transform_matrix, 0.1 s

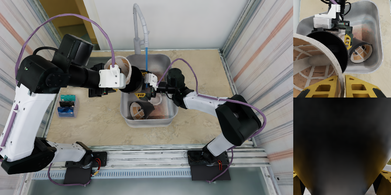R 298 39 233, 17 98 -11, 94 -13 30, 76. L 196 110 391, 32 -55 -77, -92 -1 -38, 3. Camera -119 0 849, 49 0 -87, -1 -100 -1
right matrix: -0.280 0.945 0.171 0.298 0.151 -0.133 0.980 0.039 0.948 0.300 -0.106 0.233; gripper: 0.076
left matrix: -0.199 -0.925 0.324 0.196 -0.834 -0.014 -0.552 0.110 0.515 -0.380 -0.768 0.391; gripper: 0.003

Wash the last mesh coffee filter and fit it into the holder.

right matrix: -0.279 0.945 0.171 0.298 0.152 -0.132 0.980 0.039 0.948 0.299 -0.106 0.233; gripper: 0.036
left matrix: -0.207 -0.925 0.320 0.199 -0.832 -0.005 -0.554 0.108 0.514 -0.381 -0.768 0.386; gripper: 0.000
